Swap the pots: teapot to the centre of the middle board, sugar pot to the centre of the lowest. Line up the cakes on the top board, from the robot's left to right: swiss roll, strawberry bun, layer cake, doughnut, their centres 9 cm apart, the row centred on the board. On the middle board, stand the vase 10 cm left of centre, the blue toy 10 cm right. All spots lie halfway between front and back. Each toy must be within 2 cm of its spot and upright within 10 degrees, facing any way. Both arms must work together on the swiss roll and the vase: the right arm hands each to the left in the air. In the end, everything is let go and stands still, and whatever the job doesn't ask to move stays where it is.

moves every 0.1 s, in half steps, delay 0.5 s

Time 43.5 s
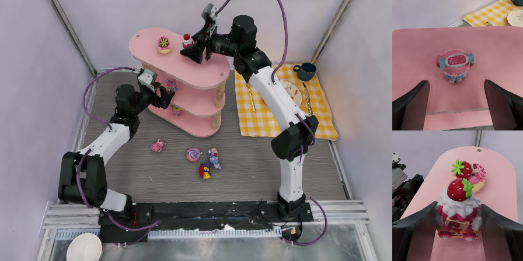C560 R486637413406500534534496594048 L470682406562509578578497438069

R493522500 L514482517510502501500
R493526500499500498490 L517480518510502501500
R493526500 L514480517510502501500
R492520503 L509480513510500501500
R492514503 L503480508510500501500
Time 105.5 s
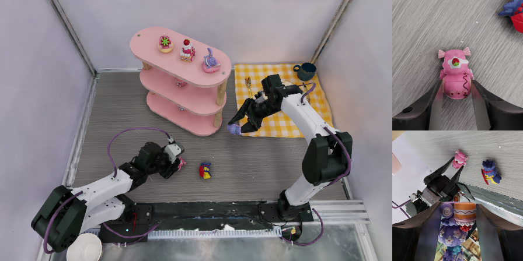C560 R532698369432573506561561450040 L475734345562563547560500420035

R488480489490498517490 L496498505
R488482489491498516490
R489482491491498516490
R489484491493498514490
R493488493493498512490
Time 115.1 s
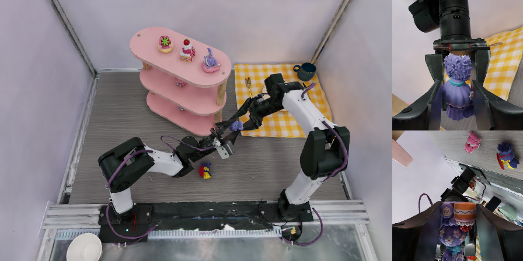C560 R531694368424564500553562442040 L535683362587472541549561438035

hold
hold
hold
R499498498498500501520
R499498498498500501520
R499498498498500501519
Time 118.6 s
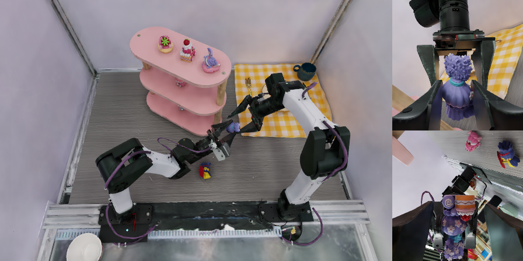C560 R532692369423564500552562441063 L528685360587473542549561438035

R485522460500502476500 L448494509483502490490
R470534448500506471500 L431494512481500489490
R473530456500506476500 L448498513482500491490
R471536464500510476500 L452508518478502493490
R472542476499512474500 L455522526473502496490
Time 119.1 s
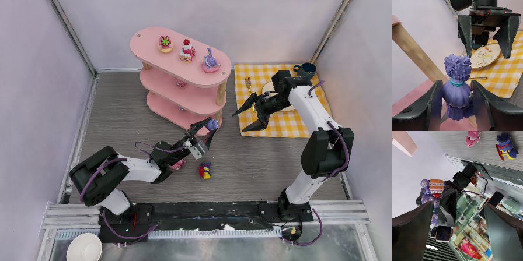C560 R536690367425566499553558438063 L511677361581465547559553439035

R462554465499512469500 L441528535471502496490
R472542473500510476500 L455528530474500498490
R474542476503514476500 L461528531473502496490
R473542482505516475500 L462536537471504496490
R464552471503516472500 L449536549468500495490
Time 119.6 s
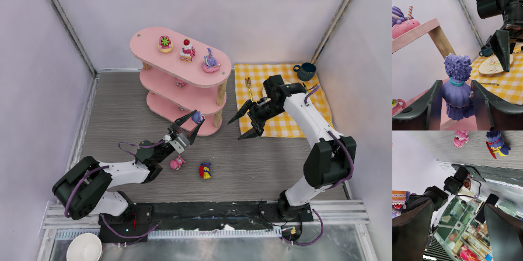C560 R530693360433574498558551436063 L499670363576458550565546440035

R470540477504512478500 L459532542471500496490
R473542485504516478500 L462528540472502495490
R472542487506518477500 L461526543471504493490
R462550480505516475500 L449522556470500491490
R472540483505512479500 L461520550473500492490
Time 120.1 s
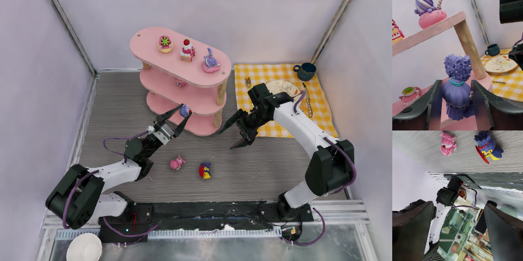C560 R521700352443582496563540433063 L486667371570457557572538441035

R471542493504516478500 L465516552474502491490
R467548501502518474500 L461518557473502489490
R452558494500516471500 L449520571471500488490
R463546498502512477500 L458518560474498491490
R458532513504514478500 L463516556474500491490
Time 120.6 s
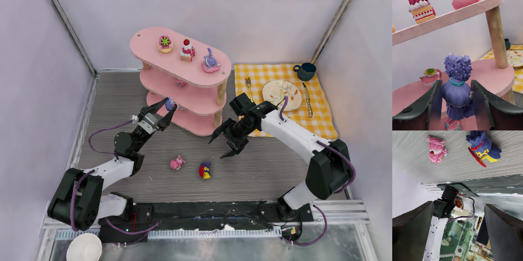C560 R513706346452587496565533431063 L473667378564458565577529443035

R452524522507516478500 L460520558473502489490
R438526522507514474500 L445522573471500488490
R458530509503512476500 L454526565473498489490
R468530510502512474500 L461526565472500487490
R472526516503514472500 L463524566471500486490
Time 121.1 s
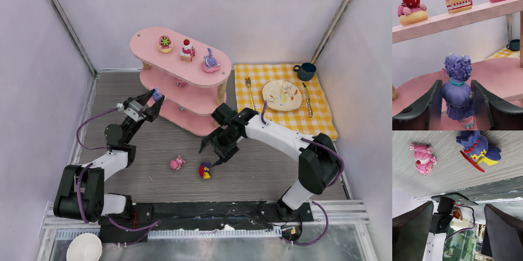C560 R505714342463593493565521427063 L464666386559459569580521444035

R457524522503514472500 L451522581471498486490
R467522515503510476500 L458526570472498487490
R479526512502510474500 L483538574473500489490
R489522512501510473500 L508544577476502490490
R485518517504508473500 L515544584479502490490
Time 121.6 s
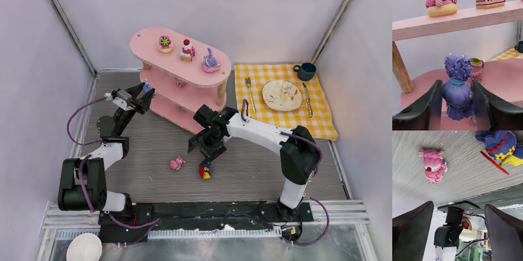C560 R494717345472596494563514424063 L455665395556461573582513444035

R487520513503506476500 L517544575480502492490
R500520507504504478500 L516538564483500492490
R508516504503504479500 L515530555486498493490
R509512506505504482500 L517528551486498493490
R506512506506504484500 L517530547486496493490
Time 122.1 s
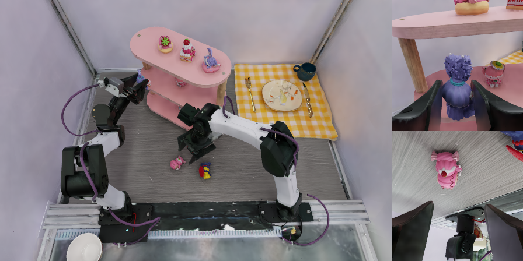C560 R483719349479598493561508421063 L449666406553464577584507446035

R508514504506502484500 L513534544486496493490
R508514504506502484500 L512534543487496495490
R508512504506502484500 L512534543487496495490
R508512504504502485500 L512532543488496496490
R509512503505500487500 L510528537488496496490
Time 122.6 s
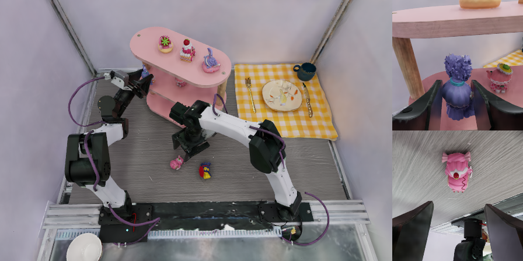C560 R481721350484598492559503419063 L452668413553465577583505444035

R513512501505500487500 L507526532488496496490
R514510500507500488500 L505528528488496496490
R514510500507500488500 L503528527489496498490
R513508501508500490500 L503528527489496498490
R513508501508500490500 L503528527489496498490
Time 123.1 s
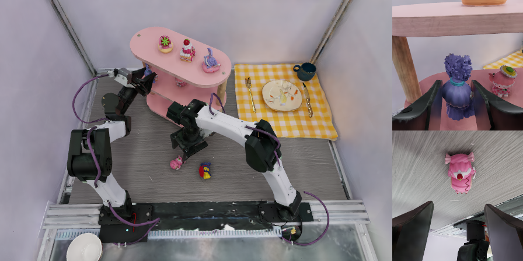C560 R479721351487599492559501419063 L454669416553465577583503444035

R512508499506500491500 L504526524489498498490
R510506501504500492500 L503520515492498498490
R507506500 L500510507
R507504500
L499494498
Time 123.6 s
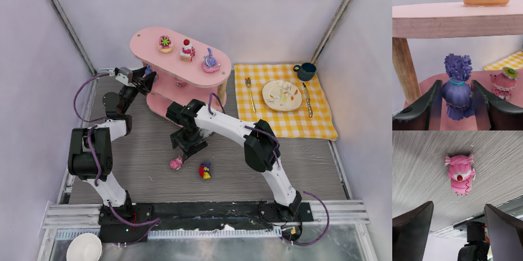C560 R480722351489599493559501419063 L454670418552466578584502445035

L501494497
L501496497
L501496497
L501496497
L501496497
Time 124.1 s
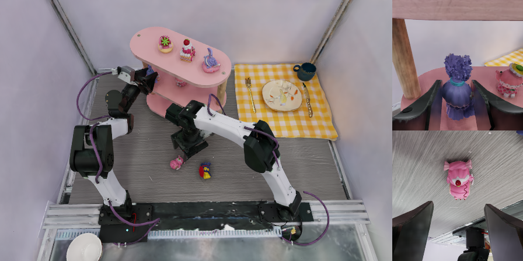C560 R481723352492600495559501419063 L454673420551469580584499446035

L501496497
L501496497
L501496497
L501496497
L501496497
L501496497
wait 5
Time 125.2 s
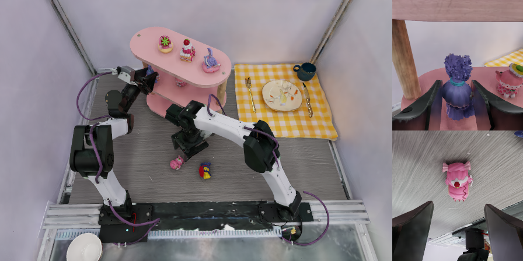C560 R481723351493600495559500419063 L454673420551469580584499446035

R488522501502500503500 L512510518
R481542503 L521518532498500501490
R473554506504500507500 L528524541
R468550510506502508500 L529530543
R470544508504502507500 L519526535
R478538507 L510518532497494499490
R486534504501502502500 L505512528497494499490
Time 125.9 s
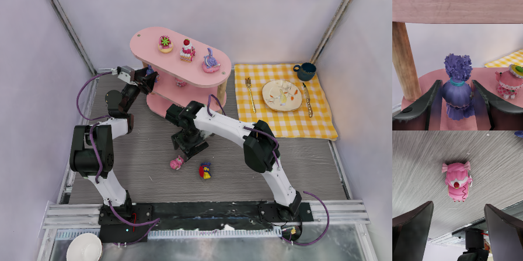C560 R481725351493600494559500419063 L455672421551468580584500446035

R493532500 L503512527497494499490
R494528499 L504516524497494499490
R496528498499500498500 L506520523496494501490
R496528498 L506522523496494501490
R496528498499500498500 L506518523496496501490
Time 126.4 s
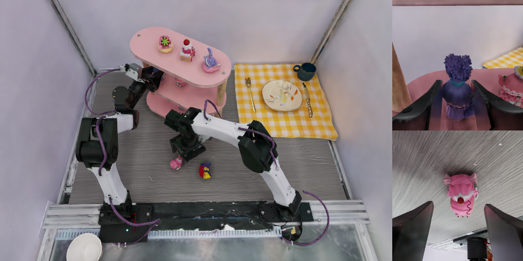C560 R479732351491599496559502419063 L460676426553469579583500444035

R496524498 L502516521497496499490
R496518498 L500514517494494499490
R494514499 L499516513494494499490
R496510501 L499512510494494499490
R496510501 L499512510494496499490
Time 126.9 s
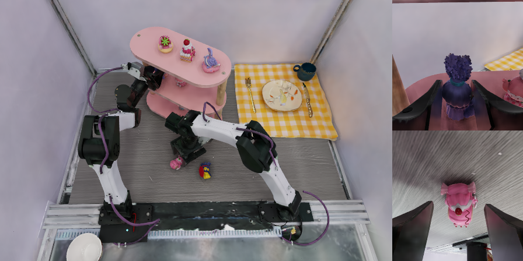C560 R479735351491600495558501419063 L461676428553469579583501444035

R496510501 L498512511494496499490
R496510501 L499512510
R496508501 L498512508
R497504499 L501512504
L499508503
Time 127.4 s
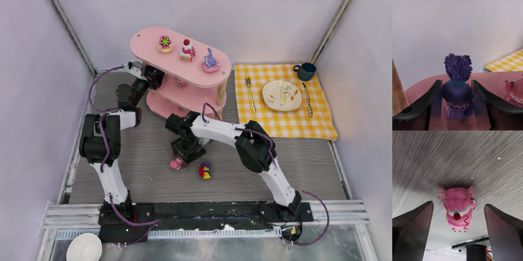C560 R479737350492600495559501419063 L462677429553468579583500445035

R498496501
hold
hold
hold
hold
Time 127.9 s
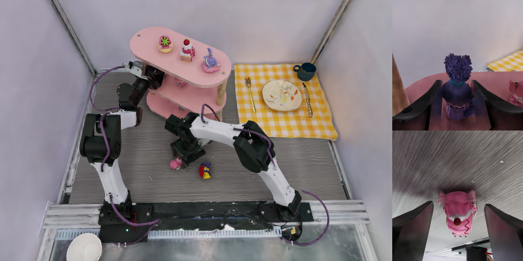C560 R479738350492600495559500419063 L461678430551470581584499446035

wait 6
R500498500500500500460 L502500499503500501526
R500498500500500500460 L502500499503500501526
R500498500500500500460 L500498500503500501525
R499500503500500500468 L500500500
R499500503500500500468
R499500503500500500468
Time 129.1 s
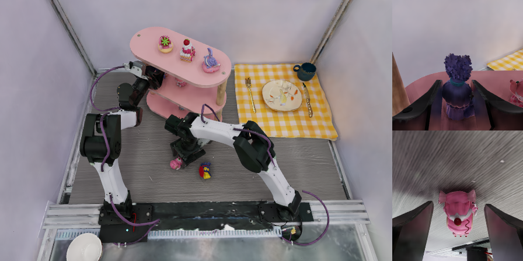C560 R479738350492600495558500419053 L461678430551470581584499446035

hold
hold
hold
hold
hold
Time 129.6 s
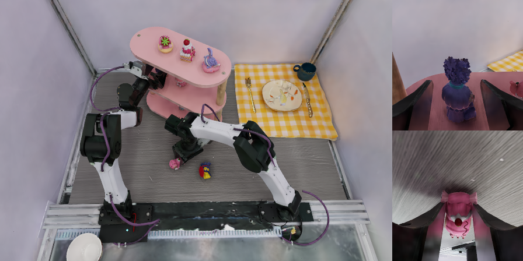C560 R479738350492600494558500419032 L461678431551469580584499446060

hold
hold
hold
hold
hold
hold
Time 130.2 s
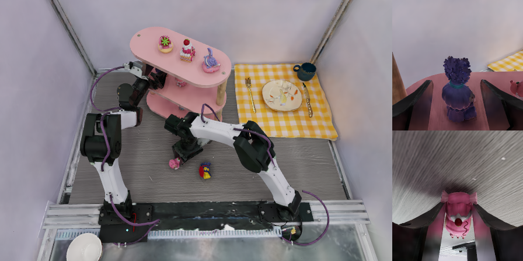C560 R478738350492600495558500419032 L461678431551469580584500446060

R504468499 L490498485498500501506
R507440496503500501490 L480494470498500501506
R507426496 L477494462
R525418488508500502490 L475482435
R543410478515498504490 L472458415504500502500
R553408474519498507490 L475448409507500503500
R561408476520496508490 L498450407507502507500
R558418485523494509490 L523466412505502511500
R561434490522494507490 L538490414499500513500
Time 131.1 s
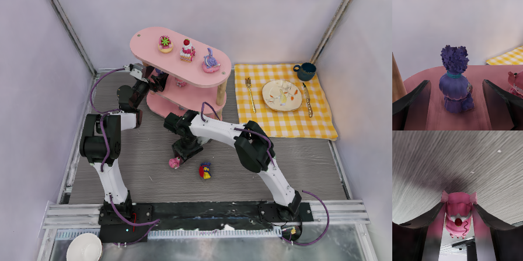C560 R479734350493600494558499419032 L460681428552473581584498446065

R564440498523492506490 L555506417496500515500
R565438507523490506490 L560512421496498515500
R564434513524490508490 L556518429496496515500
R569436521526490509490 L550524435494494516500
R572440521526490507490 L549526436494492516500
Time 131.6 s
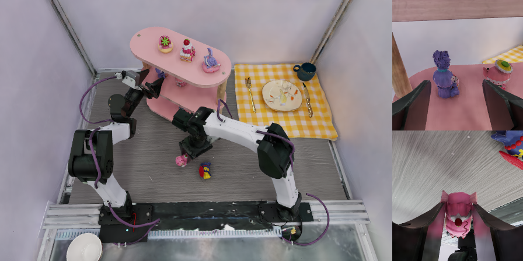C560 R490718345490599503559508420032 L461672410554470578583506445065

R572442521526488507490 L549526436494492516500
R568444526525488505490 L549528436494490516500
R569448528522486504490 L547530437494490516500
R571452530522486504490 L545534441493490519500
R571458534519486504490 L542538440493490519500
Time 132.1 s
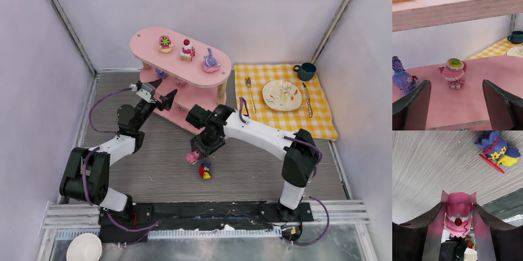C560 R500708346486598512561518423032 L475671397559473576580513442065

R569460535518484502490 L542540440493490522500
R565460539517484503490 L542542440493490522500
R557462541515482504490 L543542442494490523500
R550458546514480507490 L541544443496490522500
R545450552516480509490 L540544444496490522500
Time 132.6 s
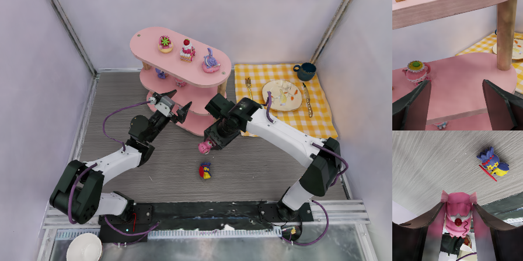C560 R512698352480595523563530429032 L489672383563476574578520440065

R537448555517480510490 L541542446496490522500
R531456554516480509490 L543544449495488525500
R525470548512480507490 L540542456497488524500
R516484535508482504490 L527534475496488519500
R510488525508484504490 L523516487498488516500
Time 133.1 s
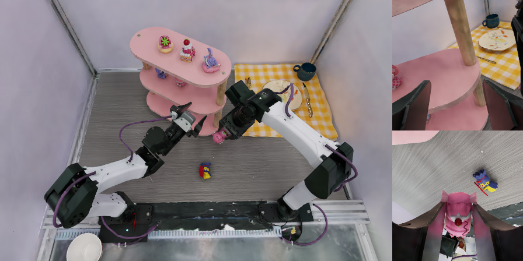C560 R524693362479594527566534433032 L502675370567483572574528439065

R504488517508486504490 L521502495499488510500
R501486516508488504490 L527498494500492507500
R501486519508492504490 L526502492500494507500
R500488517508492504490 L519506492500494507500
R501490516508494504490 L514502496500494507500
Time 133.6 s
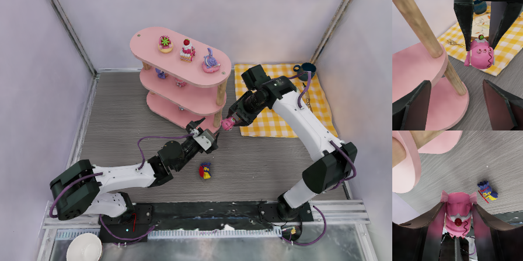C560 R531688370475592530569538438032 L512683360568493573570537439065

R500488514508494504490 L514498496501494504500
R498488516508494504490 L512496497501496504500
R498486516508496504490 L514498496
R498488516508496504490 L513500494
R498490516506496506490 L508498497
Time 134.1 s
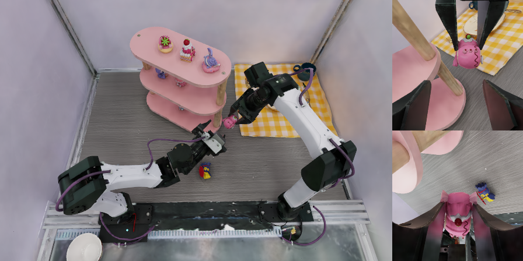C560 R532688372474592530570539441032 L517683358567495574569540440065

R497490514506496506490 L504496499
R496490512506496506490 L499492503
R495490511508496504490 L499492503
R495490511508496504490 L500494500
R497490509508496504490 L498494501
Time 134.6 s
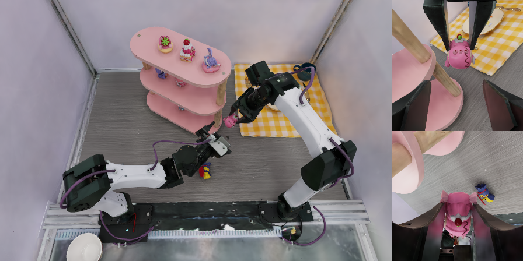C560 R532687372474592530571540441032 L520684357567496574568542440065

R497490509508496504490 L500496500
R497490509507498503490
R496492508507498503490
R496492505
R498494504
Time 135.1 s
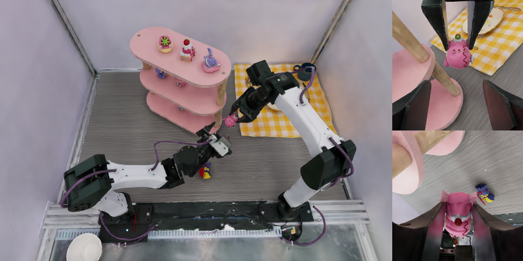C560 R532687373473592530571540442032 L520683357566495575569542441065

R498494501
R500496500
R501496497
R501496497
R501496497
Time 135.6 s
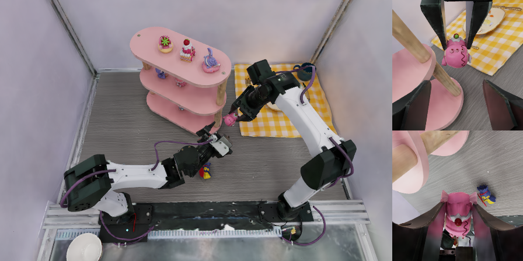C560 R532687374471590532571542444032 L520683357566496575569542441065

R501496497
hold
hold
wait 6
L514496517498504501500
L527496530498508501500
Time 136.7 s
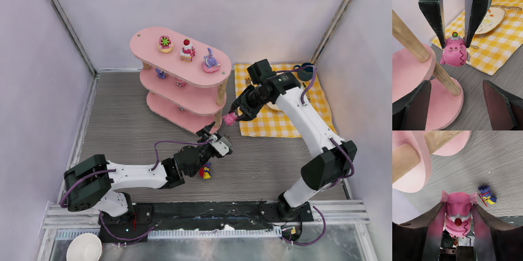C560 R532686374471590532571543444032 L520683357566496575569542441065

L535498541498510501500
L535512541498512504500
L530522533494512506500
L526518524496510505500
L522512519497506502500
L518510519
L516514520
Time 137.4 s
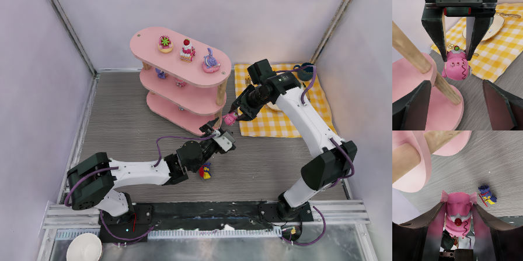C560 R532686374471590532571543444032 L524680361567494574569542441065

L513512523
L511512524
L508512519
L504514514
L504514509
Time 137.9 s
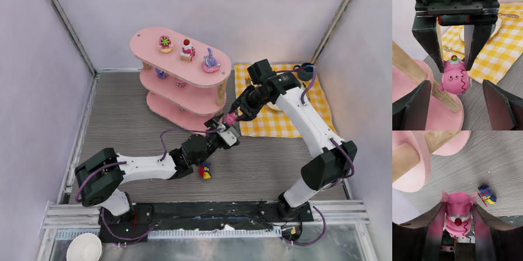C560 R532686374471590532571543444032 L528681364570496572566543438065

L503514508
L503512508
L501510504
hold
hold
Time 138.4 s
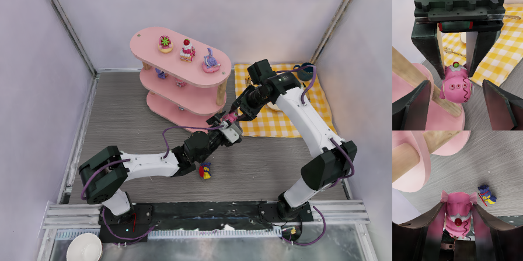C560 R532686374471590532571543444032 L530681366570496572566543438065

hold
L500498500500498500460
L500498500500498500460
L500498500500498500460
L498498501500498500461
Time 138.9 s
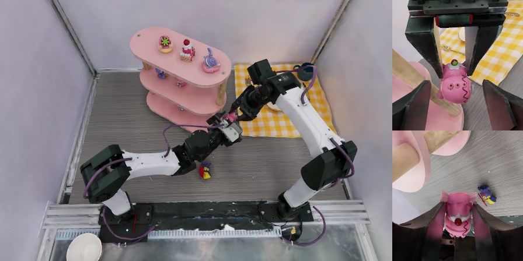C560 R532686374471590532571543444032 L530683367570497571565542437065

L498498501500498500461
L498498501500498500461
hold
L497498502
L497498502
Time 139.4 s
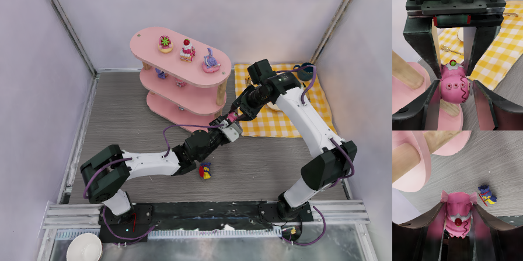C560 R532686374471590532571543444032 L530683367571498571565542437040

L497498502
hold
hold
L497498502
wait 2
R500502500500500500520
R500502500500500500520
R500502500500500500519
hold
L503496498
L505496497
L504496495
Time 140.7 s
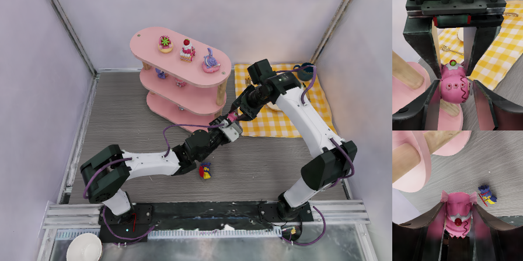C560 R532686374471590532571543444049 L530683368570498572566542437040

L504496495
L505496497
L503496498
L503496498
L503496498
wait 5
R504490495500500500523 L476498482
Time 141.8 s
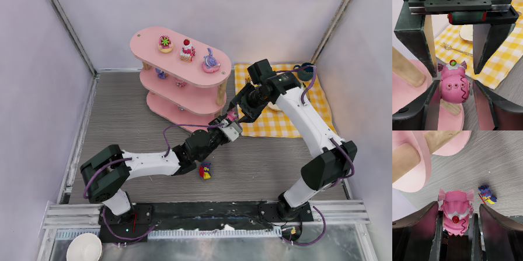C560 R532686374471590532571543444051 L530683368569498572566542438040

R508476490500500500523 L453498462497498499490
R509472489500500500517 L446498459
R510456476501498497500 L427492460494496499490
R512442468502494496500 L421492469490494499490
R513446465502494496500 L426510480486492504490
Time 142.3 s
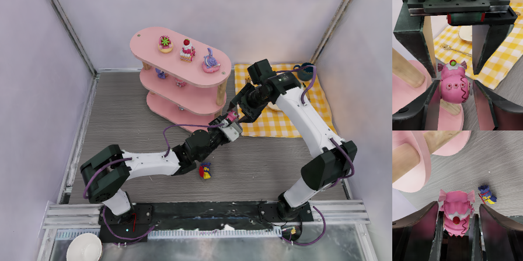C560 R532686374471590532571543444056 L530683367570498572566542437040

R505474453502488489500 L420506491484490506490
R491502448500482483500 L418508500483490507490
R481518447500478478500 L415520506481488511490
R479536447499476477500 L413518508480490509490
R484546451499476474500 L420516506480494509490
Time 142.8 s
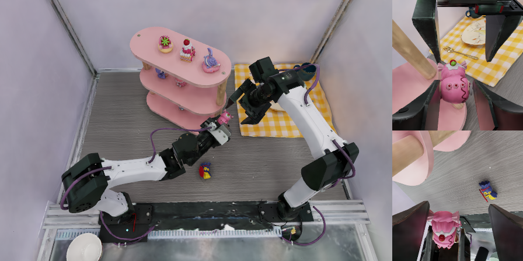C560 R533680372470590532571544444073 L520674361570493571567539437040

R485548452502478474500 L422516506478494510490
R490530471504482481500 L448524501481498511490
R489528476508484483500 L452512501482498510490
R487530480508482483500 L451496502483498507490
R480542470508478480500 L436480509483496504490
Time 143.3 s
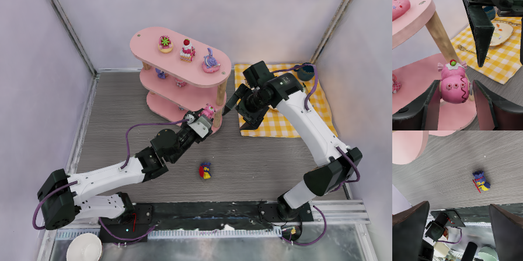C560 R528682362473592528579538452073 L504664362565492576573534441040

R483532478506482484500 L445484508487496502490
R484532480508482483500 L448480506486496500490
R483532482508482483500 L451488506484498501490
R479544473508478480500 L443486512482498502490
R484536480508482483500 L453490510484496501490
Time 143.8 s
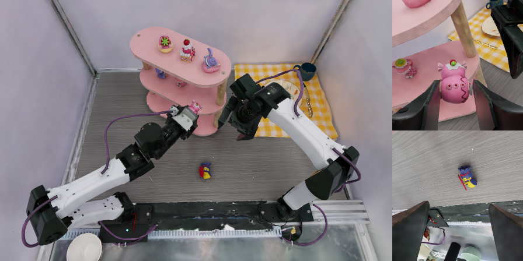C560 R524689355479594525587530462073 L492661364561499579575532442040

R483540482507482481500 L456484510486498500490
R483542485507482481500 L461482514483498500490
R477552480507478478500 L451476523483498500490
R482550483504482481500 L460488522483496500490
R481554486504482478500 L468494528483498500490
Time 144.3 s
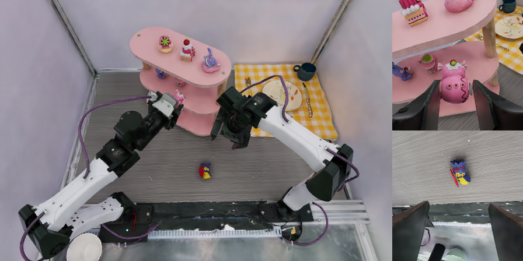C560 R520695348482595524593524473073 L479650368556498583580528447040

R481554489504482478500 L474500537480500499490
R477560484506478477500 L466490550479498497490
R484552487504482478500 L471494539483496497490
R484554491504482478500 L477498542483500497490
R483554492505480479500 L481498547482500495490
